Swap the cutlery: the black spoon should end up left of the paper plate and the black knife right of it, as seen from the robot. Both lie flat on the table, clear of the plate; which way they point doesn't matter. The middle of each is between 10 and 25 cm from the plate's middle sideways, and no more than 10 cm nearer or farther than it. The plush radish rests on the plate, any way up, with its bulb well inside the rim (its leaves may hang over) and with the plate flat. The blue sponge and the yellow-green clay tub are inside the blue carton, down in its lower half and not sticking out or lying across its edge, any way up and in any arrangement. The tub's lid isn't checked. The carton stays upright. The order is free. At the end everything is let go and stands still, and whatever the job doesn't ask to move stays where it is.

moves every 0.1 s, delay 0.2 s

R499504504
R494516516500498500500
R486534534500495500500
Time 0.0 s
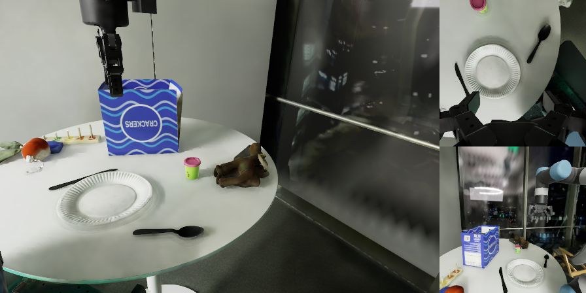C526 R453537376498600501543502410085

R472556553499492500500
R453578568499489500500
R431597575499486499500
R439581559499489500500
R422590553499488499500
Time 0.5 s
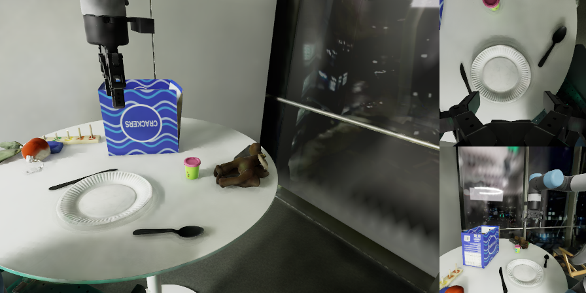C526 R448548388499600501548502412085

R409595543499487499500
R424577531499490499500
R414582523499489499500
R412580512499489500500
R414575504499490500500
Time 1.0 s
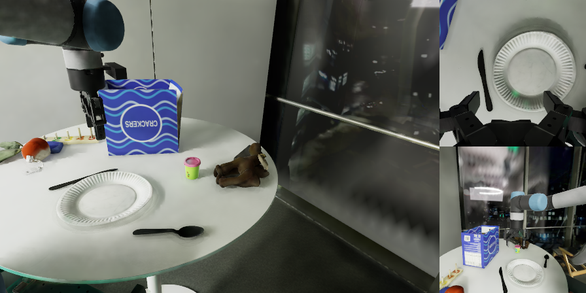C526 R426574404500600501559501419085

R428562499499492500500
R450544496499495500500
R470527496499497500500
R484516496
R492509497
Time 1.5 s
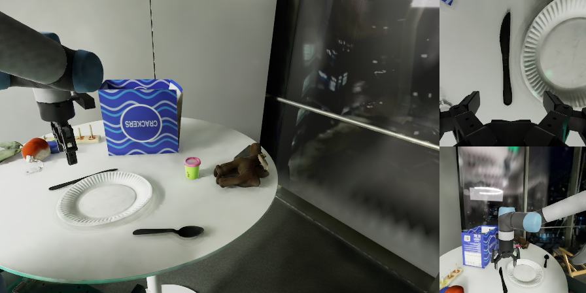C526 R403593407500600501566501425085

R496506497
R498504497
R499503498
R500502498
hold
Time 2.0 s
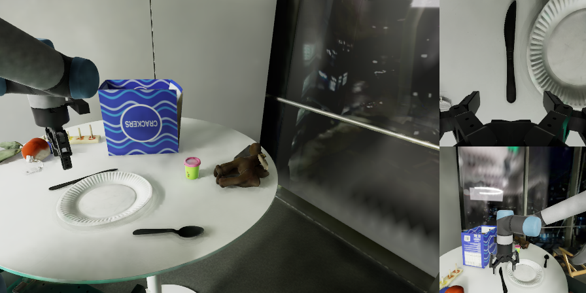C526 R400595407500600500567500425085

hold
hold
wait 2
R500505502500500500460
R500510502500499500460
R499515503500499500460
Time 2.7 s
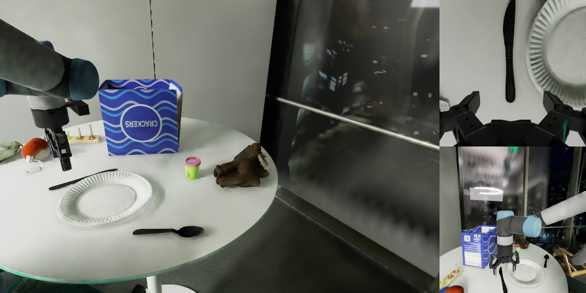C526 R400596406500600500567500425085

R499514503
R499515502500499500460
R499515501500499500465
R499516501500500500481
R499516501500500500483
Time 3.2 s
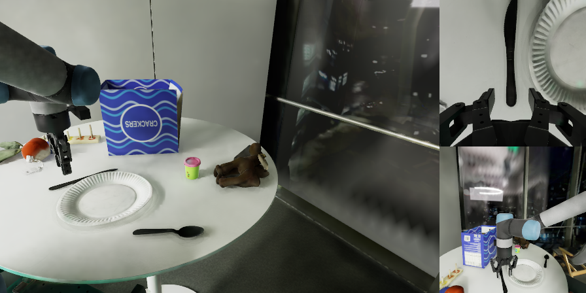C526 R400599407500600500567500426046

R499515501500500500486
R499514501500500500494
R499512500
R500511500
R500510500
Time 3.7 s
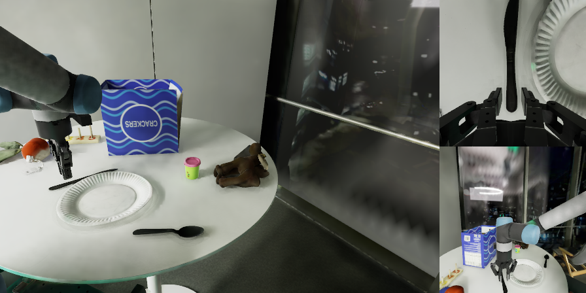C526 R400604407500600500567500426028

R500508500
R499507500
R499506500
R499506501
R500506501
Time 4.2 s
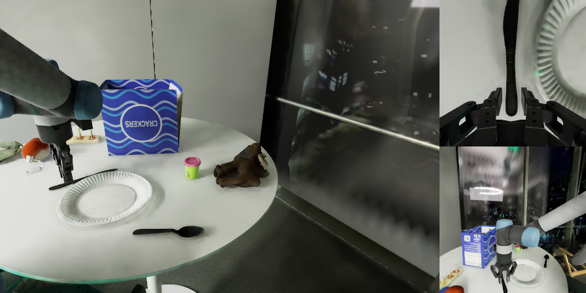C526 R400606407500600500567500426027

R500506500
R500506500
R500505500
R500505500
R500505500
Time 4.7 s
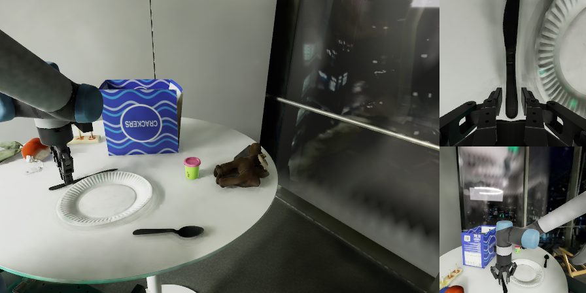C526 R400608407500600500567500426027

R500505500
R500505500
R500504500
R500503501
R500503501
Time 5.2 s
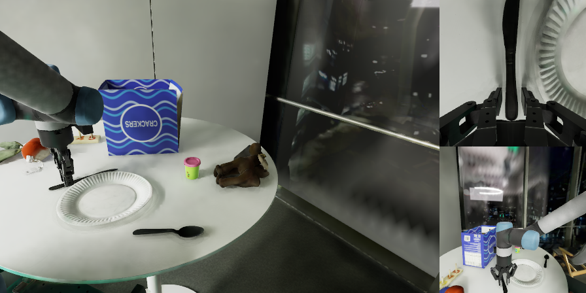C526 R400609407500600500567500426027

R500503501
R500503500
R500502500
R500502500
R500502500
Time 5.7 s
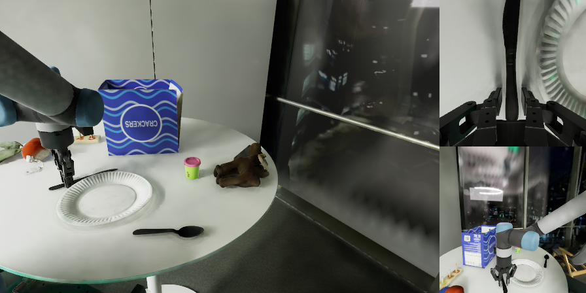C526 R400610407500600500567500426027

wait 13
R500501500
hold
R500501500500500500473
R500501500500500500473
R500501500500500500473
hold
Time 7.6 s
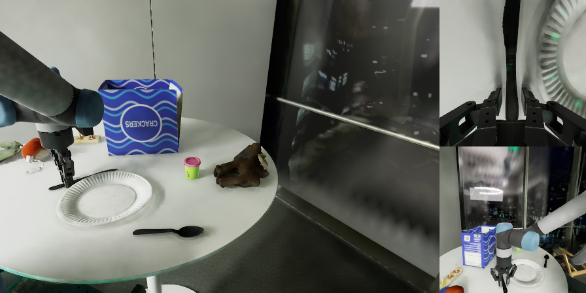C526 R400610407500600500567500426027

R499498497500500500477
R500500500500500500481
R500500500500500500481
R500500501500500500481
hold
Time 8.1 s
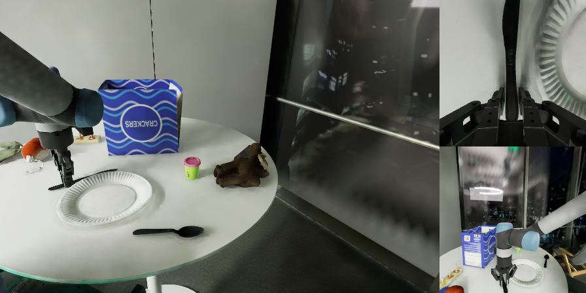C526 R400610407500600500567500426019

R500486502
R500455504
R500424503
R499414501
R499429499
R499450498
R499471498
R499484499
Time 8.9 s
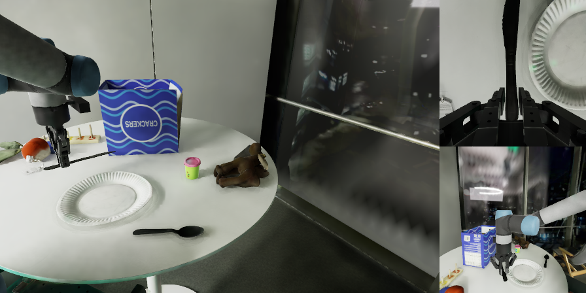C526 R400593408500600499567499426019

R499491500
R499494500
R500495501
R500497501
hold
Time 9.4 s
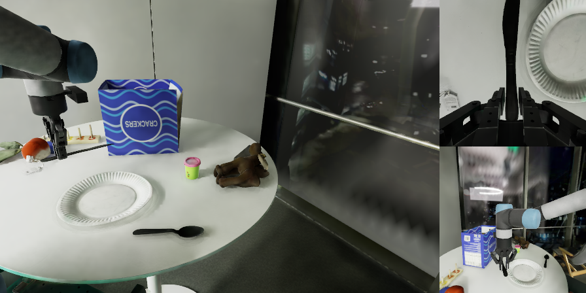C526 R400588407500600499567499426019

hold
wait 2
R506502500
R523505501500503500490
R548508502500507500490
R578513500500511500490
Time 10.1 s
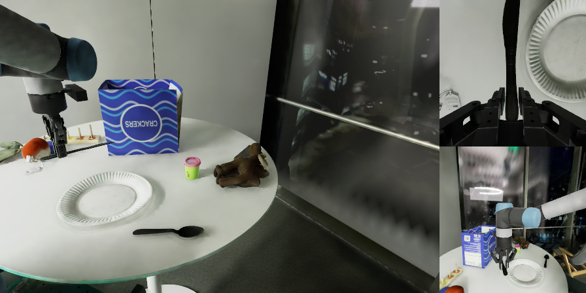C526 R401587407500600500567500426019

R606516494500515500490
R628520484500518500490
R605516484500515500490
R613518472500517500490
R616519461500518500490
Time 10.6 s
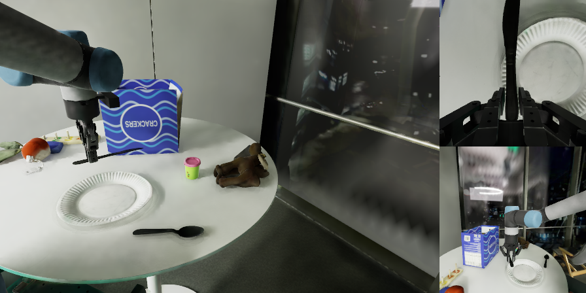C526 R424591407500600500558500419019

R622521448500519500490
R596517455500515500490
R591517449500515500490
R580516447500515500490
R571515448500514501490
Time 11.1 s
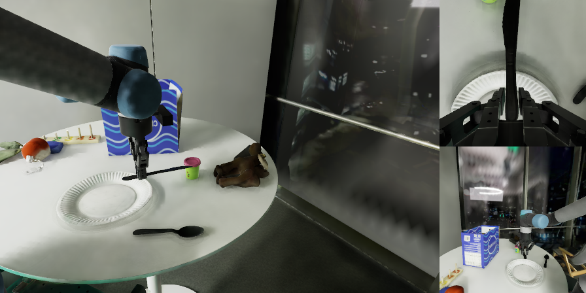C526 R458596396500600500543500410019

R556512455500511501490
R537509468500508501490
R521506480500504500490
R510504489
R504502494
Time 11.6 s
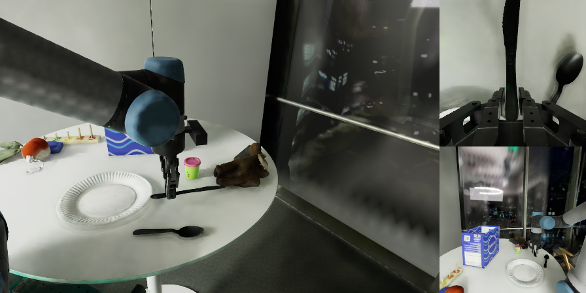C526 R478599383500600500531500405019

R501502497
R500502498
R500501499
hold
R500506499
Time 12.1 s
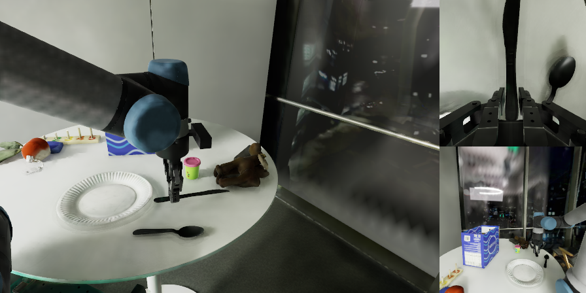C526 R479600381500600500530500405019

R500511500
R500517500
R500521500
R500517500
R500517500
R500517500
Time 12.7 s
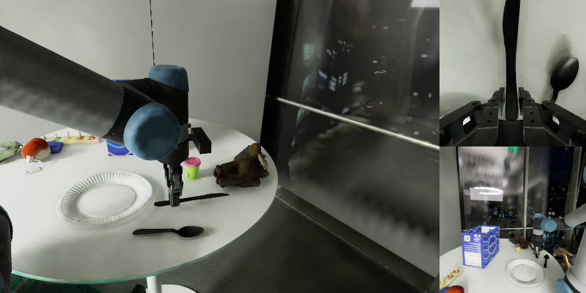C526 R479603381500600500530500405019

R500514501
R500513501
R499511501
R499509500
R499508500
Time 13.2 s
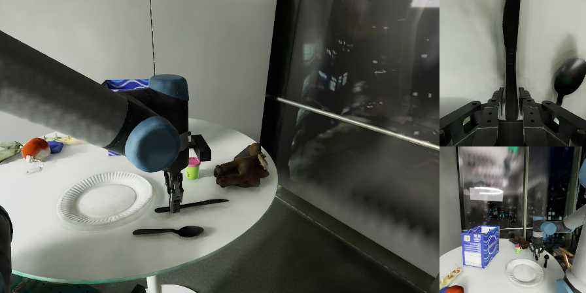C526 R479607381501600500530500405019

R499506500
R500505501
R500504501499500501514
R500503501499500501514
R500498501499500501514
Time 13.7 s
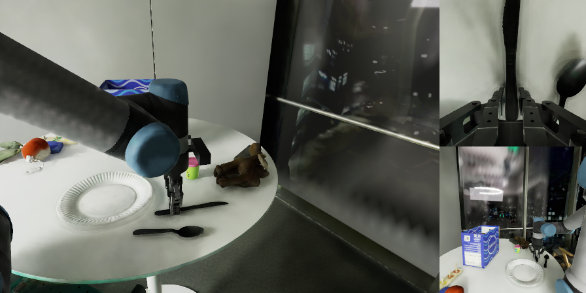C526 R479609381501600500530500405019

R500494501500500500514
R500489501500500500514
R500486501
R500483501
R500482501
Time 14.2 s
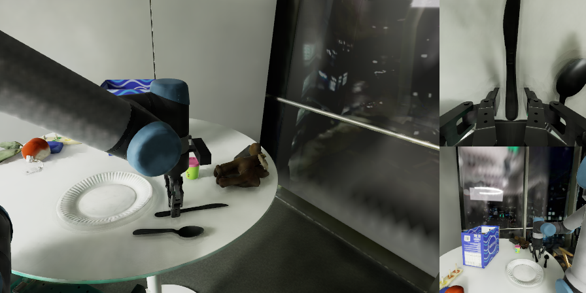C526 R479609380500600500530500405033

R500481501500500500507
R500481501500500500507
R500485501500500500507
R500489501500500500507
R500493501
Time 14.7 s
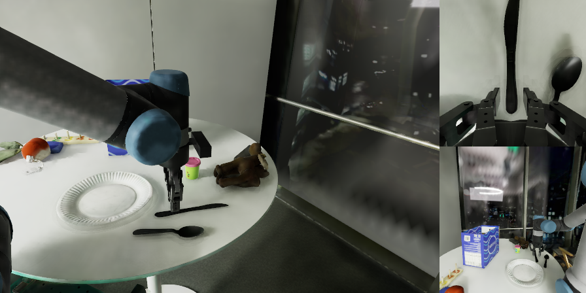C526 R479604380500600500530500405034

R500495502
R501496502
R501497502
R501498501
hold
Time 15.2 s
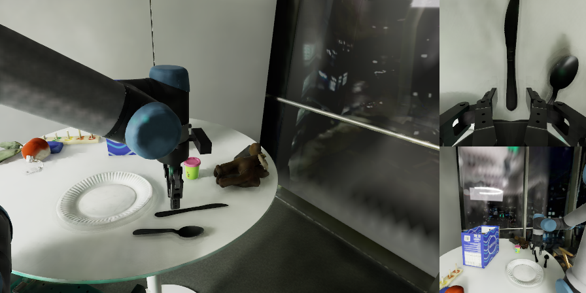C526 R479603380500600499530500405040

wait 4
R498498487500506500500
R493496460500519500500
R486496436500532500500
R482498430500536500500
R484500444500529500500
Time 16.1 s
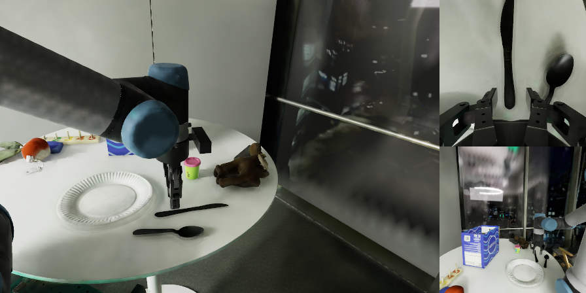C526 R479601378500600500525500403040

R488502463500520500500
R493502479500511500500
R496502490500505501500
R497502495
R498502497
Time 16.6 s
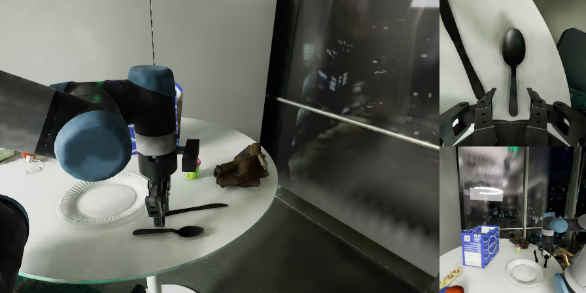C526 R475600363501600500499500400040

R498502498
hold
hold
hold
hold
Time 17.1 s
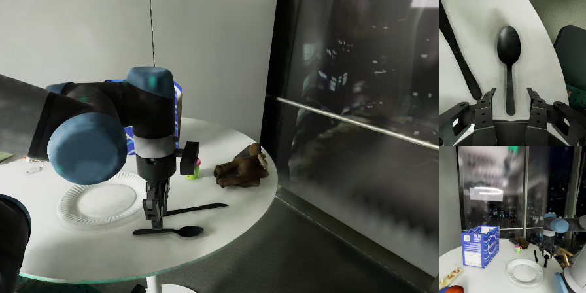C526 R475601362500600500497500400040

hold
R502503501
R503506502
R503509502
R503510502
R503511502
R503510502
R503510502500499500500
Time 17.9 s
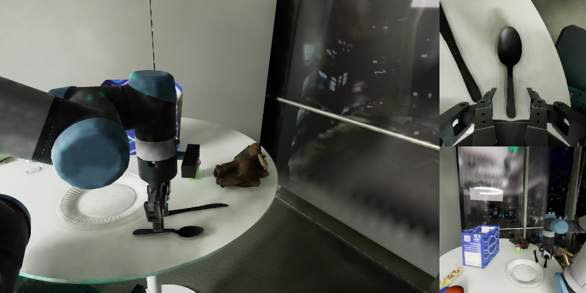C526 R475603362499600500497500400040

R502509501
R502508501
R501507501
R501507501
R500506500
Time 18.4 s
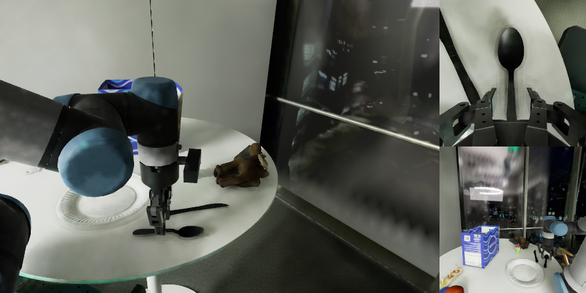C526 R476605362499600500498500400040

R500506500
R500505500
R500505500
R500505500
R500505500
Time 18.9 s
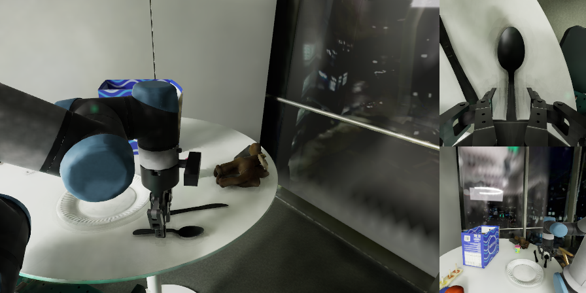C526 R476607362499600500498500400040

R500504500
R501504501
R501504501
R501504501
R500505500
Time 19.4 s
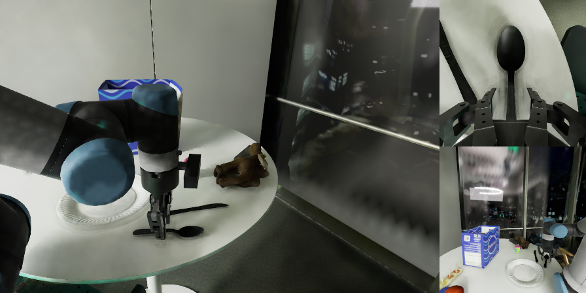C526 R476608362499600500498500400040

R500504500
R500503500
hold
hold
hold
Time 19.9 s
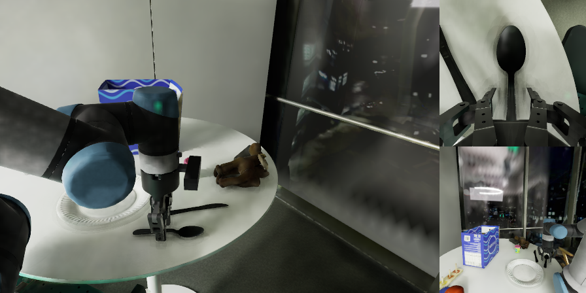C526 R476609362499600500498500400040

hold
R500500500500500499460
R500500500500500499460
R500499500500500500460
hold
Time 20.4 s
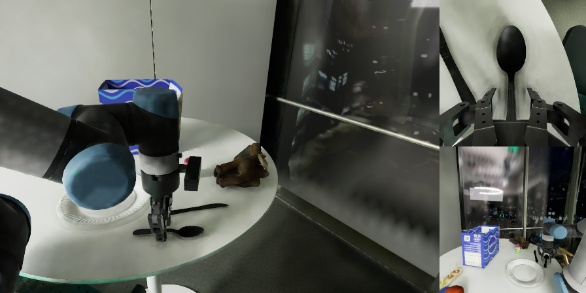C526 R476610362500600500498500400040

R500499500500500500467
R500499500500500500483
R501499500500500500489
R501499500500500500489
R501489501500500500489
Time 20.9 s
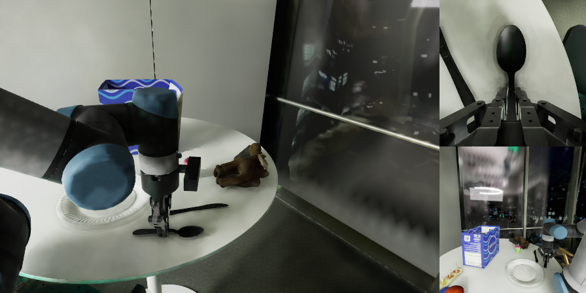C526 R476610362500600500498500400011

R501469501
R500459500
R500464500
R500474500
R500485500
R500492500
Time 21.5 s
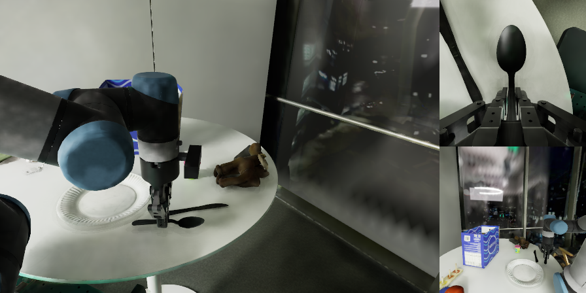C526 R476602362499600500498500400011

R500496500
hold
hold
hold
hold
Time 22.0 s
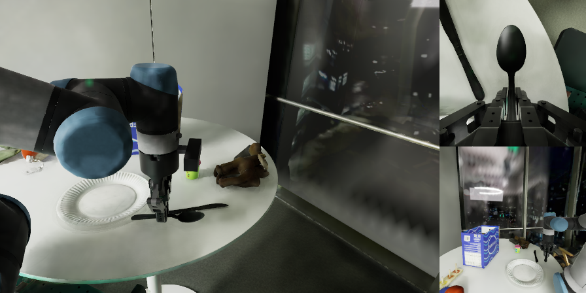C526 R476599362500600500498500400011

R498501503500498500490
R492501512500494500490
R483501525500487500490
R470500540500479500490
R455500554500471500490
R439501566500463500490
R422502574500457500490
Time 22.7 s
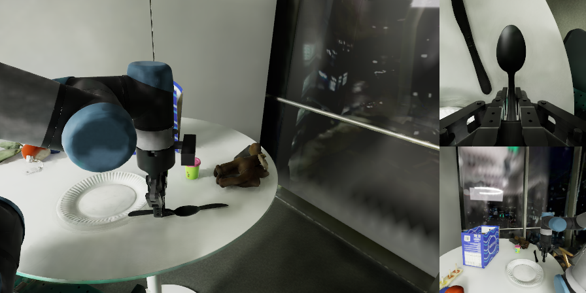C526 R473599367500600500507500400011

R405503576500452500490
R389504574500449500490
R410504555500460500490
R402505549500459500490
R395506541500459500490
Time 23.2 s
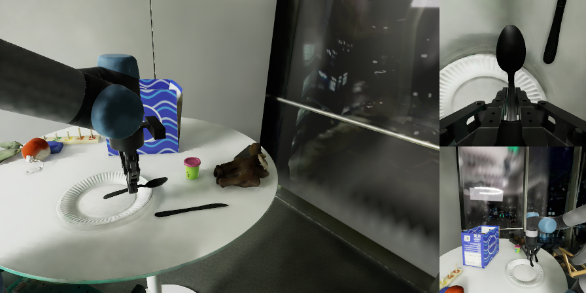C526 R449599389500600500549500413011

R385507536500458500490
R381507528500458500490
R386508520500461500490
R402507511500467500490
R425506506500475500490
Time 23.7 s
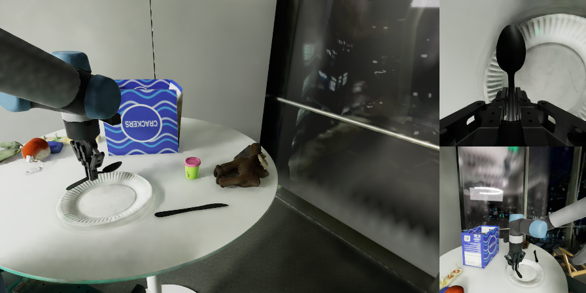C526 R418601402500600500581500441011

R451505502500484500490
R471503501500491500490
R485502500500495500490
R493502500
R497502500
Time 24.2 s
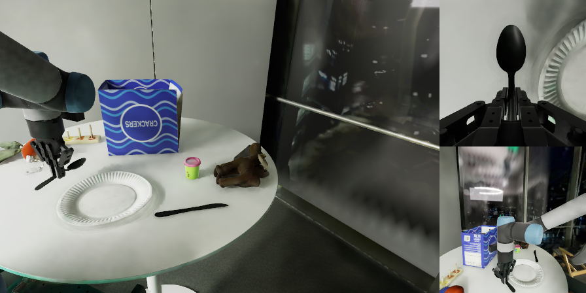C526 R397602404500600500593500463011

R498502500
hold
R500507500
R500512500
R500516500
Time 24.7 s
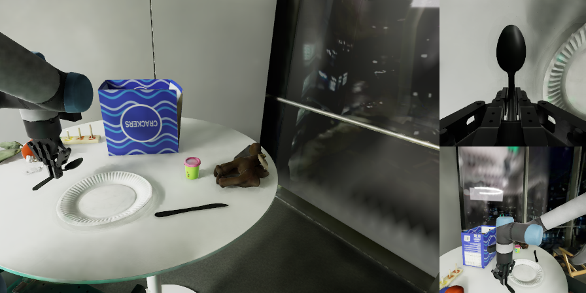C526 R395602404500600500593500464011

R500519499
R501518499
R501515499
R501512498
R501509498
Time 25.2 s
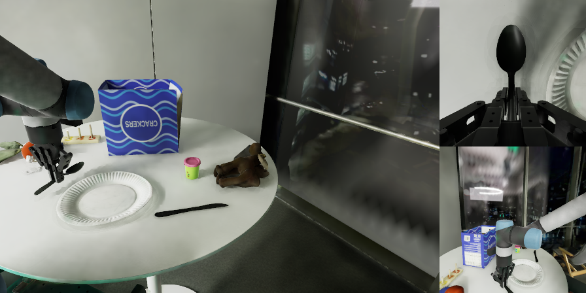C526 R395606404500600500594500465011

R501507498
R501505498
R501504499500500500519
R501502499500500500519
R501498499500501500519
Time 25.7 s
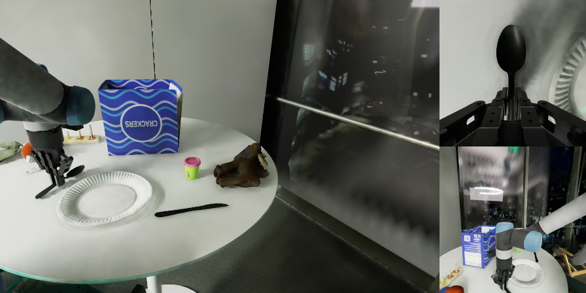C526 R395609404500600500594500465011

R501494499499501500519
R501488499499501500518
R500482499
R500478500500500500540
R501475500500500500540
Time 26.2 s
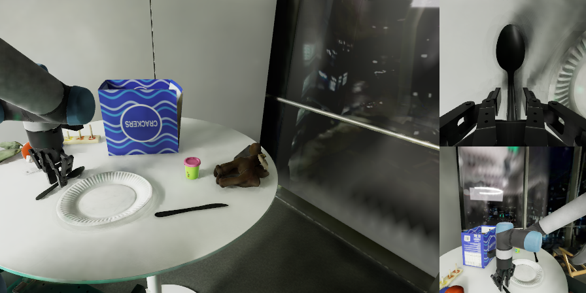C526 R395608404500600500593500464030

R501473501501500500540
R501472501501500500540
R501472501501500500540
R500472501501500500533
R500478501500500500517
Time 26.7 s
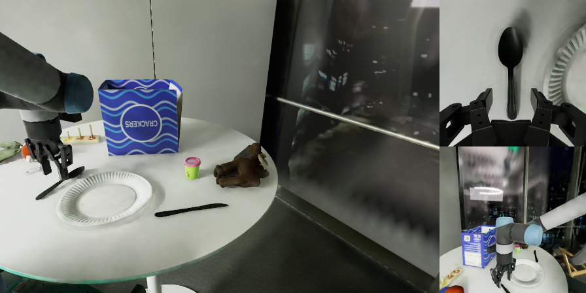C526 R395602404500600499594500465060

R500483501500501500515
R500489501500501500512
R500493500
R500495500
R500496500
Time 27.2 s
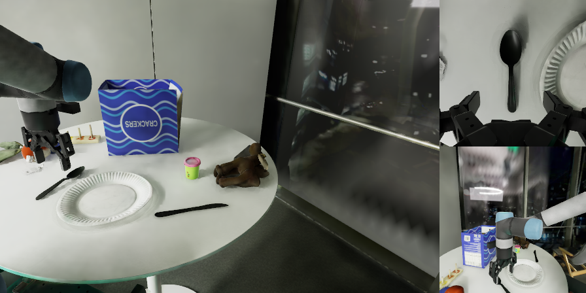C526 R395597404500600499593500464085

R500496501
R500497501
hold
hold
hold
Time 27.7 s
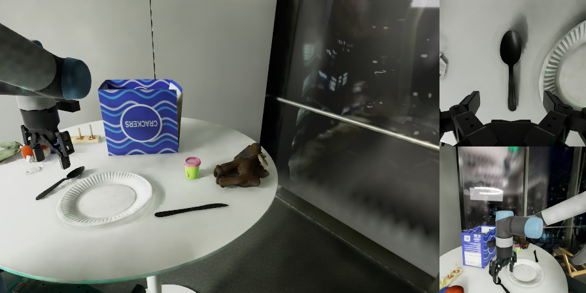C526 R395596404500600499593500464085

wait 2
R497499506
R486493522
R470487545
R449481568
R427480586
R409483594
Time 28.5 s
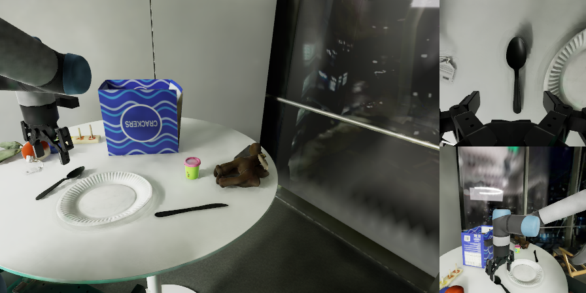C526 R393594409500600500593500464085

R424489574
R419494568
R423499556
R434502544
R452503530
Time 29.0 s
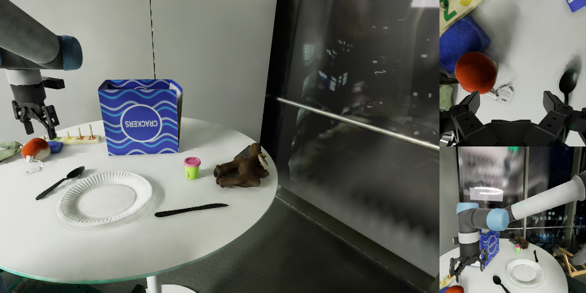C526 R371588433500600500593500464085

R470503518
R484503509
R492503504
R496503502
R498503501
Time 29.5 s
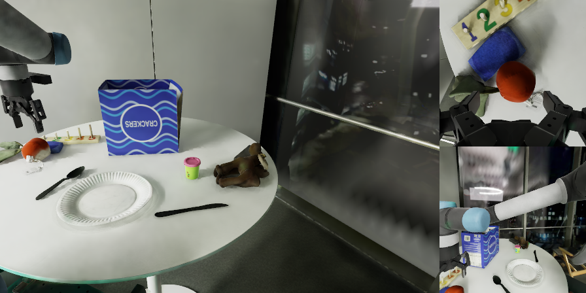C526 R357588442500600500593500464085

R499503500
R500502500
hold
hold
hold
